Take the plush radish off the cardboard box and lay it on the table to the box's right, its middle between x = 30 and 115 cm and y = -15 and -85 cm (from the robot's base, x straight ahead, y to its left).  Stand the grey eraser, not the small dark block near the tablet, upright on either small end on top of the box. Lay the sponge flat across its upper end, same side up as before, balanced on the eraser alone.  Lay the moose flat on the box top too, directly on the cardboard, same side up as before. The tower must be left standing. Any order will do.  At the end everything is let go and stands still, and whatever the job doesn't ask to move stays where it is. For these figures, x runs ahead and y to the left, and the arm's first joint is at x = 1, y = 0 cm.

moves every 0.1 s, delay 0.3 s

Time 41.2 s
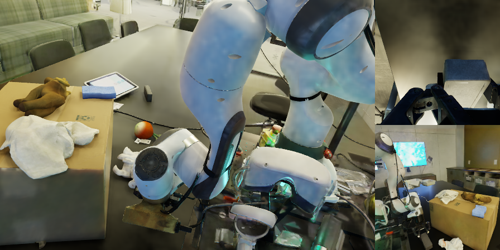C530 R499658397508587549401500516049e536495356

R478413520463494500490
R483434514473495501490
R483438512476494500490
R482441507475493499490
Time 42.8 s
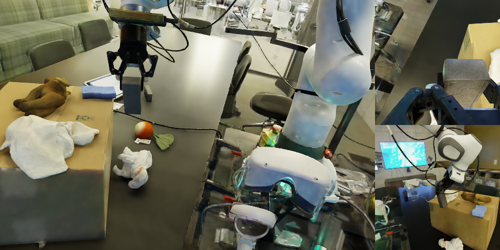C530 R466569414512572432401503485049e552464415

R435525524485494497490
R445536521489495496490
R464541516493497496490
R479540511496498496490
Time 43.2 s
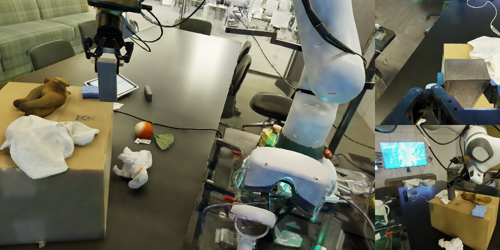C530 R449565420515558420402499481049e536478424

R490532509497499496490
R496524507498500497490
R497514507498500497490
R498508507
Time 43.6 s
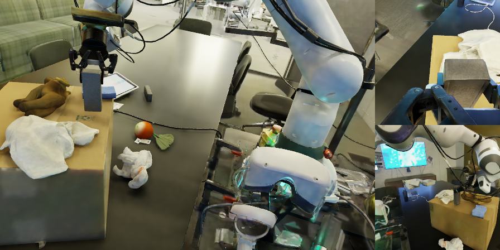C530 R440577422519552417403499477049e525496431

R497505507
R498504506
R499505506
R499505506
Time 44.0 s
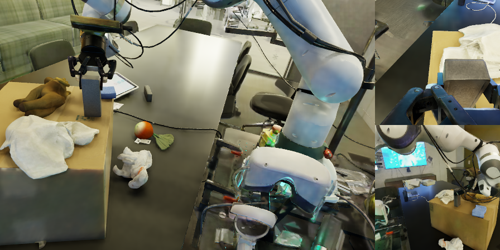C530 R439580422519552417403500477049e524499432

R499505506
R498503505
R497501502
R497500501
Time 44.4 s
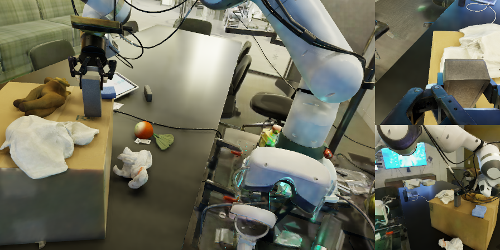C530 R440580423520551416403500477049e524500433

R498499500
hold
hold
hold
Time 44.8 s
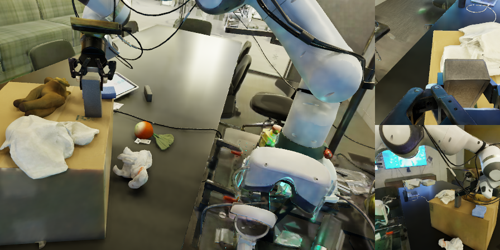C530 R439581424520550416403501477049e523503434

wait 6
R501500499501500500535
R501500499501500500535
R501500500501500500535
R502500500501500500529
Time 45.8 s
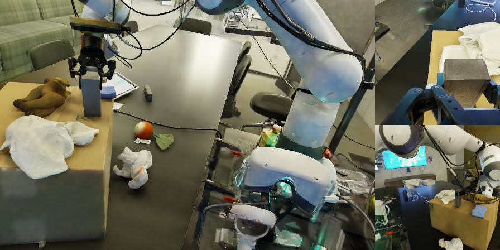C530 R439581424520550416403501477049e523503434

R502500501501500500521
R502500501501500500513
R500487506
R499473511
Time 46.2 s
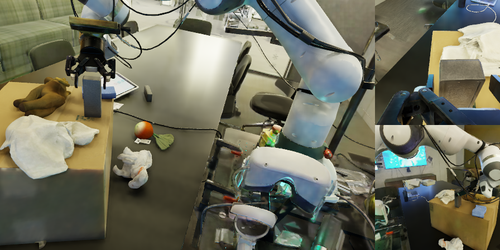C530 R439581424521550416403501477076e523503434

R502461518501497502500
R506453524502494504500
R513460529505485510500
R519470532508477515500
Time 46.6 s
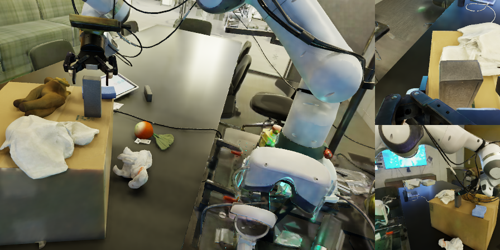C530 R438578425520551416403501477085e524502434

R520484533510469520500
R519493532511465522500
R513501531511464522500
R508505531511463522500
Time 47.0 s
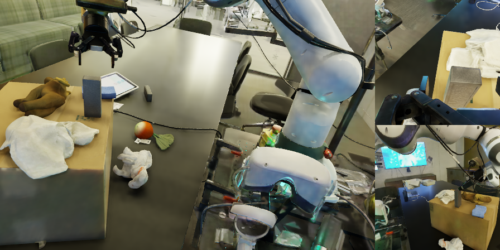C530 R442567433525559423407494464085e525498434

R499510532512463523500
R493514533512463525500
R488516531512463525500
R488518529512463524500
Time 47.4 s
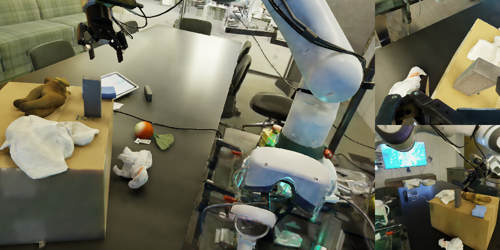C530 R447567443535576445431481430085e526495431

R489519525512463523500
R489520523512463523500
R490521519512463523500
R490522517512463523500
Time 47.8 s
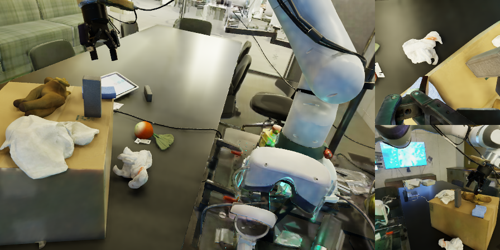C530 R443571452531589466461480410085e527491427

R491525514511464522500
R491528512511464521500
R493533507509471517500
R495537503506478512500
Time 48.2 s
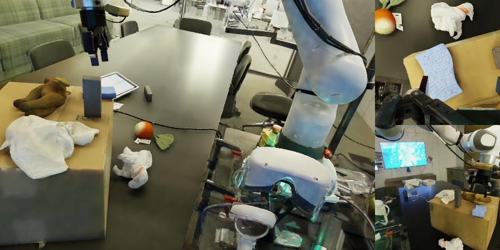C530 R437578460517598488498488401085e531483422

R498527499503486507500
R498515499502492504500
R497504499501495503500
R496499500500496502500
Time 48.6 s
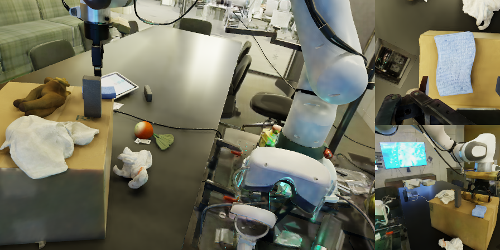C530 R434589463502600500526499404085e535478420

R496498499500497502500
R496498499500497502500
R497500499
hold
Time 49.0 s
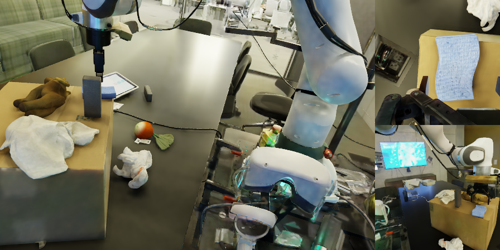C530 R435590463501600500528500404085e535478420

hold
R500501502
hold
hold
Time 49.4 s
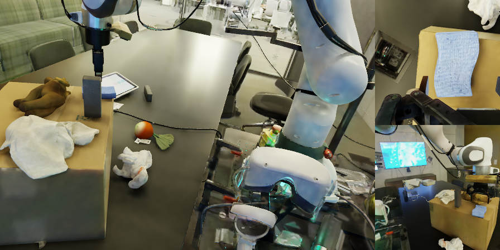C530 R434590462499600501531501405085e535477420

hold
hold
hold
hold
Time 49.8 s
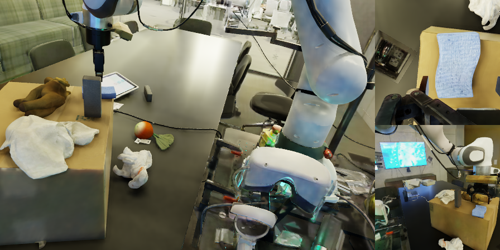C530 R434590463499600500531501405085e535478420

hold
R500513501500502500500
R501527501500503500500
R501537501
R499543501
R498539501
R496533501
R496521500
R495512500
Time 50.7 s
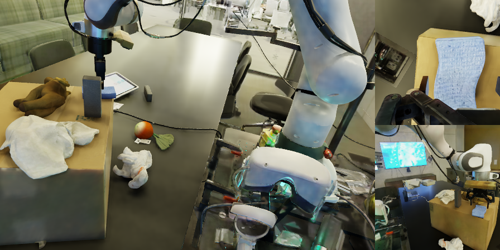C530 R435600463499600501531501405085e533480421

R495506500
R495503500
R496503500
R496503500
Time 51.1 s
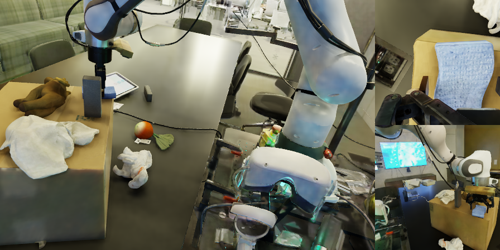C530 R435604463500600501531501405085e532482422

R496503500
R496503500
R496503500
R496502500
R496502500
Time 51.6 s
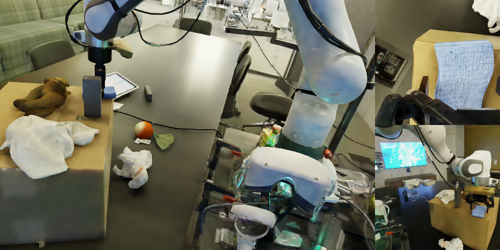C530 R435604463499600501529501404085e532482422

R498501500
R499500500
hold
hold
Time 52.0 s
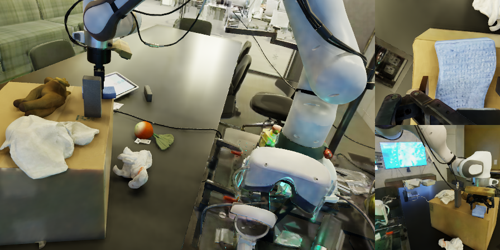C530 R434605463499600500528501404085e531483422

hold
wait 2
R501499500500500499460
R501499500500500499460
R501499500500500499460
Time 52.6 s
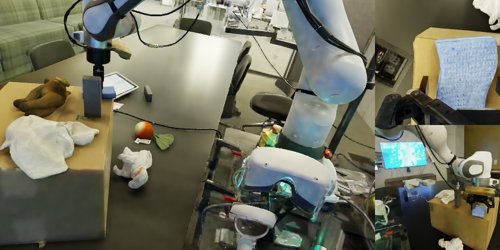C530 R434605463499600500528501404085e531483422

R502499500500500499460
R502500500500500499460
R502500500500500499460
R502486499500500499460
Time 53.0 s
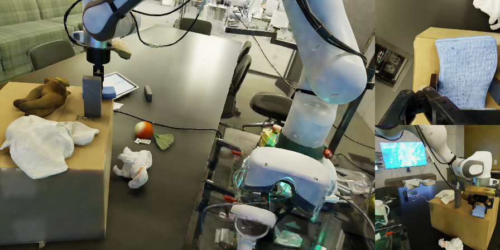C530 R433605463499600500528501404062e531483422

R502472499500500499460
R503449491
R506429482
R509418467
